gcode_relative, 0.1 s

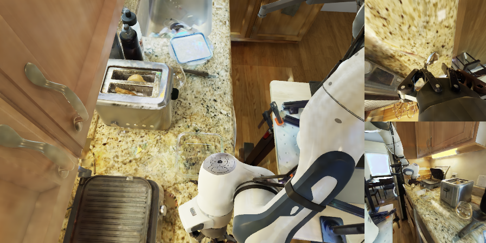R 411 407 52, -4 47 -88, -93 32 21, 52. Camera 494 400 828, 4 -46 -89, -100 -9 0

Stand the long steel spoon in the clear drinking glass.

G91 G1 X-0.4 Y1.7 Z0.5 A0.5 B-0.6 C0.6 S65.7
